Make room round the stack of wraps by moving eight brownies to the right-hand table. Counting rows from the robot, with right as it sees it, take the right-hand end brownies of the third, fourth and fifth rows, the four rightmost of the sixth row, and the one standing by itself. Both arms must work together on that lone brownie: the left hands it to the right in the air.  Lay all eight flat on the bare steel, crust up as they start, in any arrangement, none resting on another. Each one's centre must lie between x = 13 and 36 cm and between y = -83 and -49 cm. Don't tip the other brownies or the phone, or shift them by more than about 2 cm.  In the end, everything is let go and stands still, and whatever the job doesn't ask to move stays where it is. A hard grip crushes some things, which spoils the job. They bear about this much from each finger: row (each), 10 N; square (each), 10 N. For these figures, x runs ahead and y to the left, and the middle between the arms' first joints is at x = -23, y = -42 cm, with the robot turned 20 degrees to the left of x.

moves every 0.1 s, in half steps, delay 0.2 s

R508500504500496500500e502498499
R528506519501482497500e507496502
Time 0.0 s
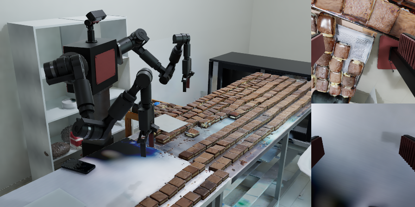C520 R489682581502600499465500406087e436650573 L551680798501600498468499405087e523653836

R555510540504468494500e516490503
R575512560505454492500e523482504
R588516577507444489500e529476502
R593520592507438489500e533468503
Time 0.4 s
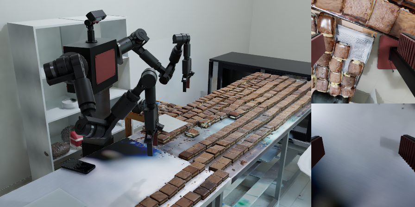C520 R497684586505600501481502402087e439648573 L551680798501600498468499405087e523653836

R595522602507436489500e537462501
R588526606507436489500e537456501
R578532603506440487500e532456499
R568536592504444488500e529454498
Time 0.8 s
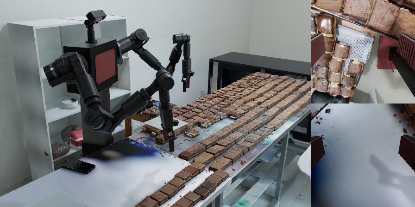C520 R517688606511599510528506404087e445641573 L551680798501600498468499405087e523653836

R557538575502452489500e526454497
R549536559500460489500e522456496
R540534541501466491500e520460497
R533530526499474492500e514468497
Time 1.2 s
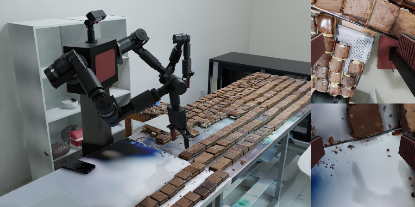C520 R531695623514597517563505422087e451632572 L551680798501600498468499405087e523653836

R524522514498482494500e510476498
R514514510499488496500e506486500
R507506506e502496499
R501502504
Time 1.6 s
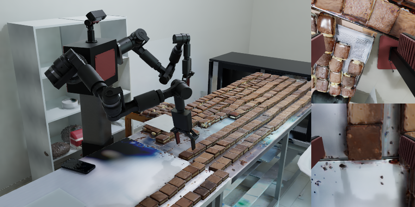C520 R537700628516597519575501434087e454625571 L551680798501600498468499405087e523653836

hold
R498502505
R498504505
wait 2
R499512498500500500495
R499524496500500500495
R497528497500500500495
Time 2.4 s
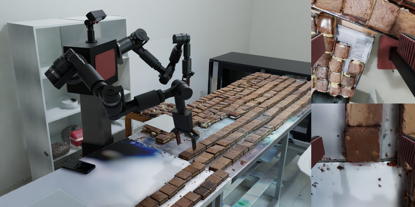C520 R538700628517597520576500435087e454625571 L551680798501600498468499405087e523653836

R497530497500500500495
R497526499500500500495
R497524499501500502495
R498528501
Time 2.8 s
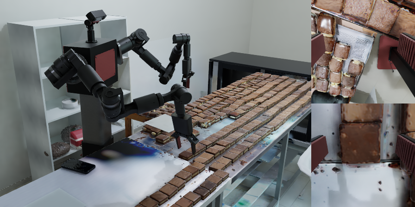C520 R538705627517597519576499435079e453627571 L551680798501600498468499405087e523653836

R500528500
R498520501
R498508501500500500495
R500502500500500500495
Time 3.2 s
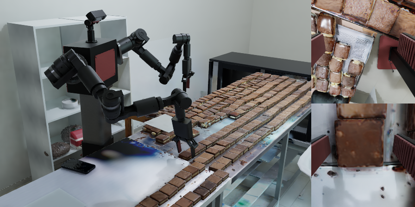C520 R538710626516597520576500435076e452628572 L551680798501600498468499405087e523653836

R500500500500500500495
R500500500500500500495
R500502500500500500495
R500500500500500500495
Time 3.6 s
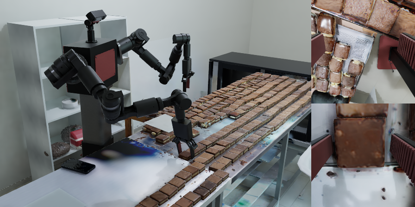C520 R538711626516597520576500435070e452629572 L551680798501600498468499405087e523653836

R500500500500500500495
R500500500500500500495
R500500500500500500495
R500500500500500500495
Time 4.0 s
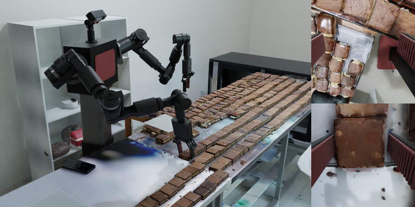C520 R538711626516597520576500435062e452629572 L551680798501600498468499405087e523653836

R500500500500500500495
R500500500500500500495
R500500500500500500495
R500500500500500500495
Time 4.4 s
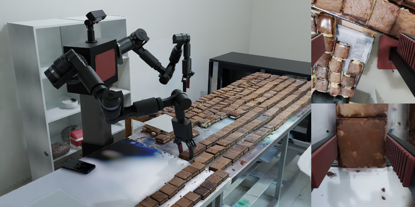C520 R538711626516597520576500435055e452629572 L551680798501600498468499405087e523653836

R500500500500500500495
R500488500500500500509
R500476500
R500472500
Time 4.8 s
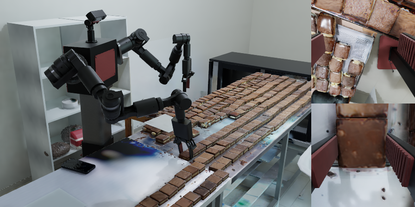C520 R538711626516597520576500435054e452629572 L551680798501600498468499405087e523653836

R500470500
R500470500
R502470499
R502470499
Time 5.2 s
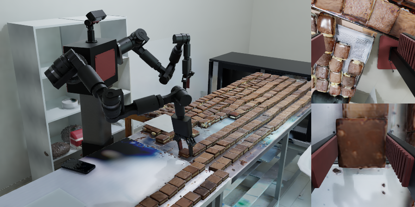C520 R537706627516597520577500436054e453627571 L551680798501600498468499405087e523653836

R500474500
R501486502
R501496502
R500498500
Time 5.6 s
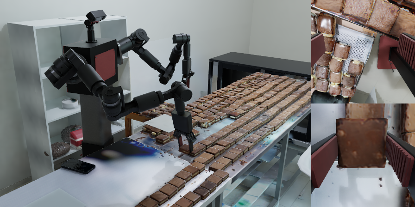C520 R537701627516597520577500436054e453625571 L551680798501600498468499405087e523653836

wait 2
R501500497499498498500e499496496
R500498489497496497500e496486489
R498494477494496496500e494472477
R498492467492494495500e490456466
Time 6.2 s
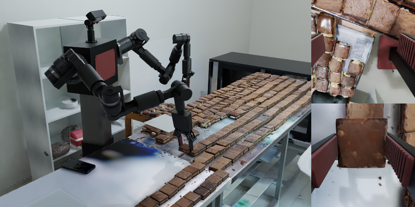C520 R537700627516597520577500436054e453623570 L551680798501600498468499405087e523653836

R491494452489492493500e482442457
R482494440489492493500e473430448
R473496427489494493500e465420445
R460498414490498495500e456412444
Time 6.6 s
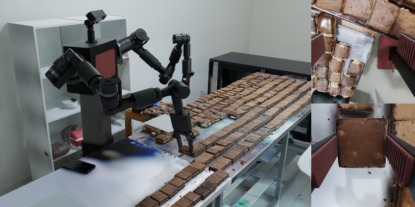C520 R536699619520597515580493440054e450614563 L551680798501600498468499405087e523653836

R445500401489502500500e445404443
R431502393492506503500e435402449
R418500387496510501500e421402452
R404502390499516503500e410406458
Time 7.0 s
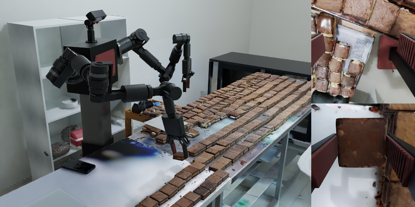C520 R527699602521597508580488441054e441596552 L551680798501600498468499405087e523653836

R395502394501522504500e405410467
R391500401504526505500e399418475
R389498413508530504500e398428482
R392496425509532501500e396436489
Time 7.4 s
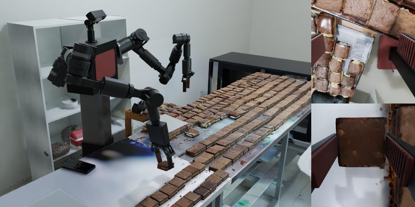C520 R507700581520598506572489432054e423578544 L551680798501600498468499405087e523653836

R398496435510534498500e399446497
R406498453510532498500e407456502
R419500464510528498500e423468505
R435500475508524499500e434476505
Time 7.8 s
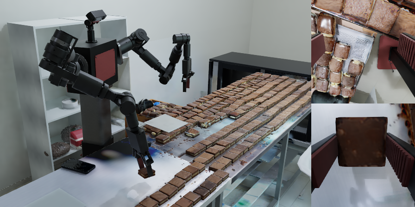C520 R486699567521597508555495417054e403565542 L551680798501600498468499405087e523653836

R451502484506520500500e453486505
R476498492506512498500e470492505
R489500498e488496502
hold
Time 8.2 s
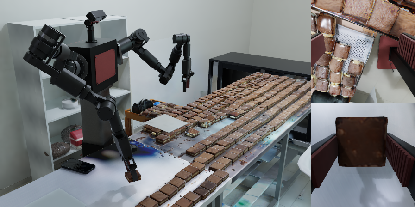C520 R473700562522597510541500409054e391561543 L551680798501600498468499405087e523653836

hold
hold
hold
hold
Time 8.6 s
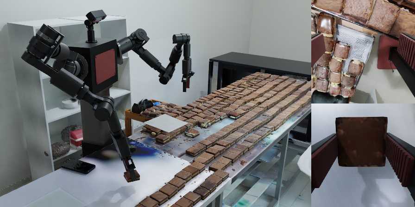C520 R472700562523597511540501408054e390560543 L551680798501600498468499405087e523653836

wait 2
R500512500
R500524500
R500528500
R498530501
R500530500
R500530500
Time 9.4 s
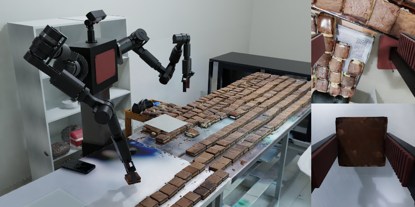C520 R473704562524596510539500408054e393561542 L551680798501600498468499405087e523653836

R498528501
R498526501
R498514501498500501520
R498504501498500501520
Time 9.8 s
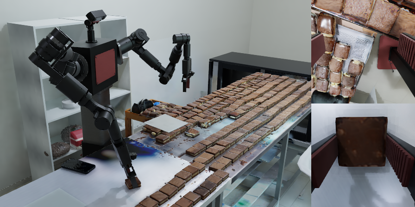C520 R473709562524596511539500408054e397562542 L551680798501600498468499405087e523653836

R500500500500498500515
R500500500
hold
hold
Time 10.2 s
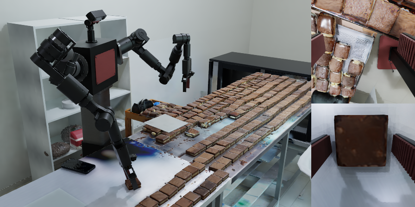C520 R473710562524597510540500408073e398563542 L551680798501600498468499405087e523653836

hold
R500488500
R500476500
R502472499
R502470499
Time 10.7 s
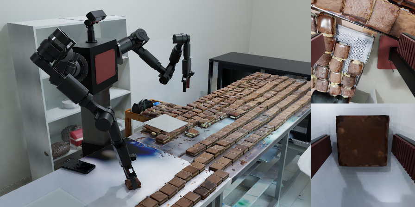C520 R473709562524597510540500408073e397562542 L551680798501600498468499405087e523653836

R503470501
R502470499
R502470499
R500478500
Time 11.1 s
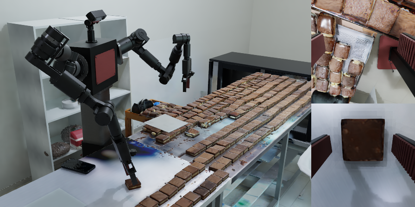C520 R473704562524597510540500408073e393561542 L551680798501600498468499405087e523653836

R502490499
hold
hold
hold
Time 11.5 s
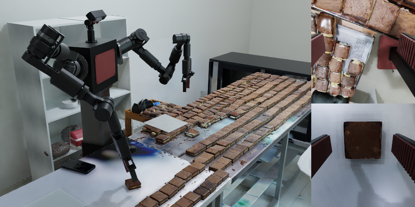C520 R473700562524597510540500408073e392561543 L551680798501600498468499405087e523653836

R509500501500498500500e508502499
R535502502496492499500e530510495
R570504506494484500500e561522493
R605504519491478499500e592534494
R635502538491474499500e616544502
R655502563493470498500e634554513
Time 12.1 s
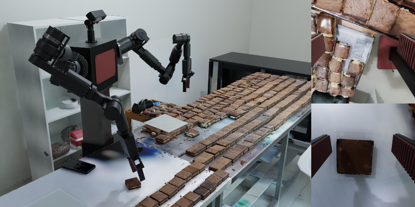C520 R483700562523597509546497411073e399564542 L551680798501600498468499405087e523653836

R670498593494472496500e643562529
R668498622496474495500e647570546
R656498647499476496500e642574563
R637500669504480499500e638576580
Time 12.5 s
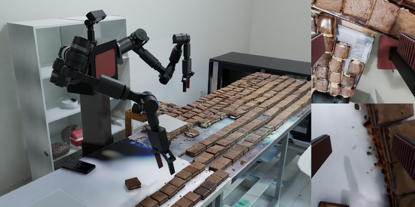C520 R515700576524597508563491423073e426575546 L551680798501600498468499405087e523653836

R612500683507484502500e623574591
R583502680508486504500e603568596
R556504669510488505500e583560593
R533504641509492507500e562548582
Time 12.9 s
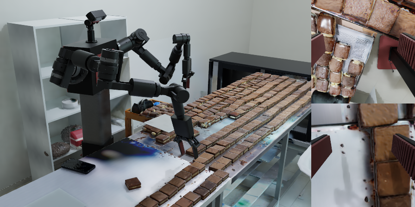C520 R542699609523597513572492431073e452589561 L551680798501600498468499405087e523653836

R515506610507494508500e544536567
R505502566506498504500e523520539
R501502527e507508514
R502502506
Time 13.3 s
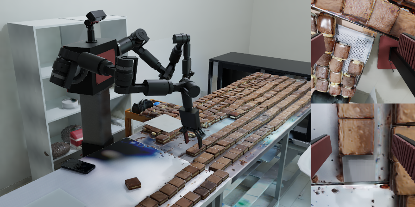C520 R548700636517597519576499435073e464598577 L551680798501600498468499405087e523653836

R500500500
hold
hold
hold
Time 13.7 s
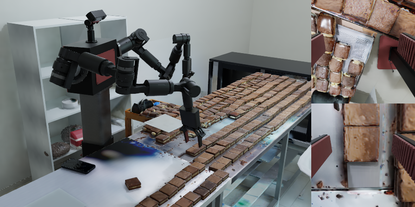C520 R548700638517596520576500435073e465599578 L551680798501600498468499405087e523653836

R500512500
R499524498500504500500
R497530497
R497530497500504500500
R497522499
R500522500
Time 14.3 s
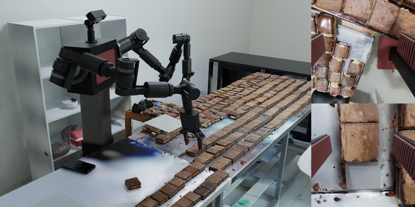C520 R548705636517596520574500433073e465601578 L551680798501600498468499405087e523653836

R500526500
R497528499
R498518501
R500508500498500501495
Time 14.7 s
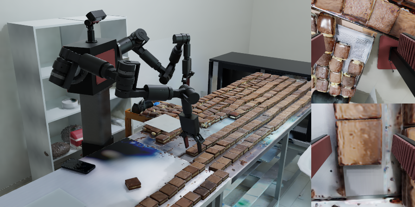C520 R548709637518596520573500432073e465603578 L551680798501600498468499405087e523653836

R500502500500500500495
R500500500500500500495
R500500500500500500495
R500498500500500500495
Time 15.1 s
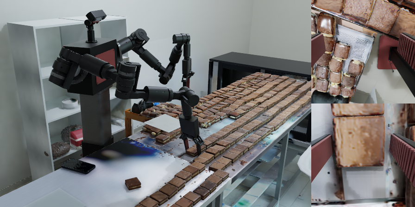C520 R548711636517597519573500432069e465604579 L551680798501600498468499405087e523653836

R500500500500500500495
R500500500500500500495
R500500500500500500495
R500500500500500500495
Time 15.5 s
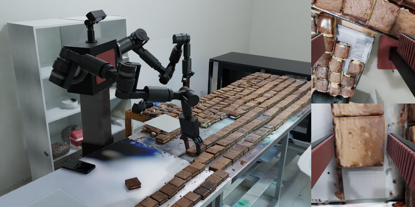C520 R548711636517597519573500432062e465604579 L551680798501600498468499405087e523653836

R500500500500500500495
R500500500500500500495
R500500500500500500495
R500500500500500500495
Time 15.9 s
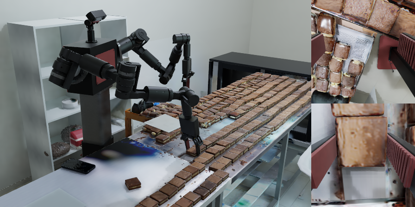C520 R548711637517597519573500432055e465604579 L551680798501600498468499405087e523653836

R500500500500500500495
R500500500500500500495
R500500500500500500509
hold
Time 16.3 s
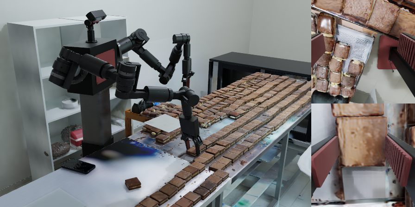C520 R548711637517597519573500432052e465604579 L551680798501600498468499405087e523653836

hold
R500488500
R500476500
R500470500
R502470499
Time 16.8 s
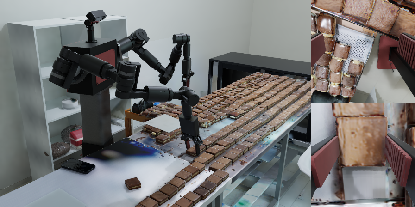C520 R548710637517597519574500433052e465603579 L551680798501600498468499405087e523653836

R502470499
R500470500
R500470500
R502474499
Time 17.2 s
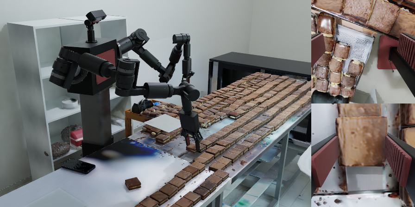C520 R547704637517597519574500433052e465601578 L551680798501600498468499405087e523653836

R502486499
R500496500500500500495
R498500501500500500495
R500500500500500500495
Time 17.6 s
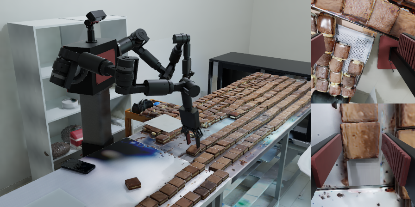C520 R548700637517597519574500433050e465599577 L551680798501600498468499405087e523653836

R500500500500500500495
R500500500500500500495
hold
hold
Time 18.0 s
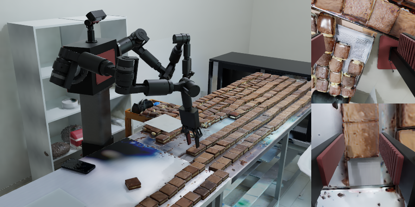C520 R548700637517597519574500433042e465599577 L551680798501600498468499405087e523653836

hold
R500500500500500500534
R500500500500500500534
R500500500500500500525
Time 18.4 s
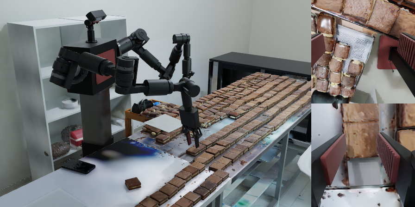C520 R547700637517597519574500433044e465599577 L551680798501600498468499405087e523653836

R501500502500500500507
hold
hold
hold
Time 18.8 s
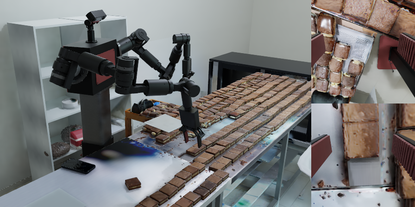C520 R548700637517597519574500433074e465599578 L551680798501600498468499405087e523653836

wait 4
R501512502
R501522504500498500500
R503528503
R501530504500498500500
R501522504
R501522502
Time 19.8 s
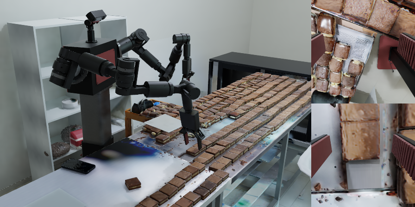C520 R548704637517597519574500433074e465601578 L551680798501600498468499405087e523653836

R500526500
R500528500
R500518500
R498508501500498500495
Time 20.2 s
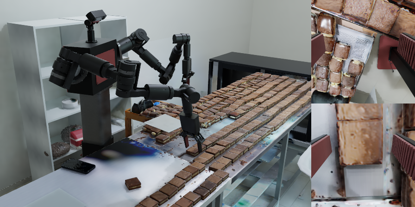C520 R548709637517597519575500433074e465603580 L551680798501600498468499405087e523653836

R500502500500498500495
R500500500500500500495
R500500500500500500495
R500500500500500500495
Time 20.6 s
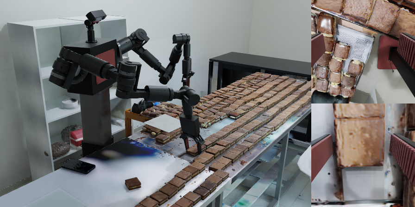C520 R548710637517597519575500434069e465604580 L551680798501600498468499405087e523653836

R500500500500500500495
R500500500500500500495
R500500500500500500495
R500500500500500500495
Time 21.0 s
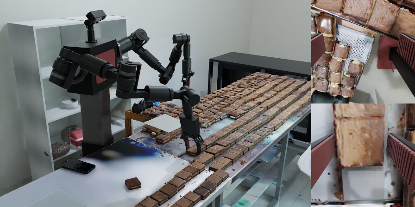C520 R548710637517597519575500434062e465604580 L551680798501600498468499405087e523653836

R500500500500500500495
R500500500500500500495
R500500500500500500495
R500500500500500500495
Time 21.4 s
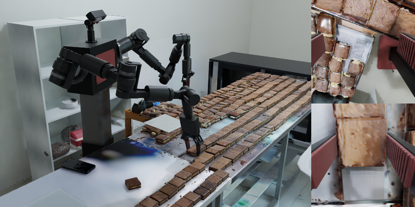C520 R548710637517597519575500434055e466604580 L551680798501600498468499405087e523653836

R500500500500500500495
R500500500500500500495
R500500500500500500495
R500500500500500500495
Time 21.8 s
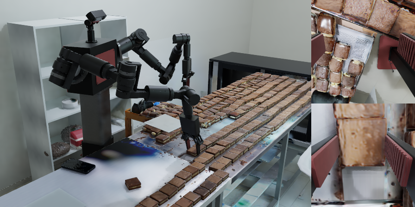C520 R548710637517597519575500434052e466604580 L551680798501600498468499405087e523653836

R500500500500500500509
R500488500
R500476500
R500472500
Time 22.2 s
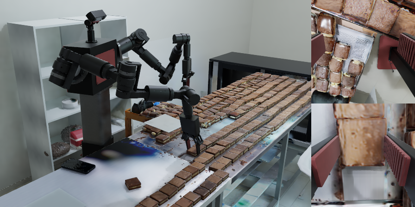C520 R548710637517597519575500434051e466604580 L551680798501600498468499405087e523653836

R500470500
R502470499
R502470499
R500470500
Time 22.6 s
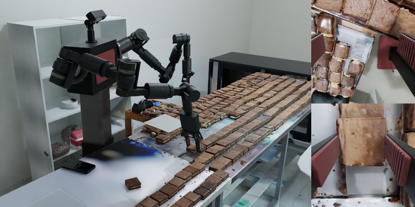C520 R548706638517597519576500435051e466602579 L551680798501600498468499405087e523653836

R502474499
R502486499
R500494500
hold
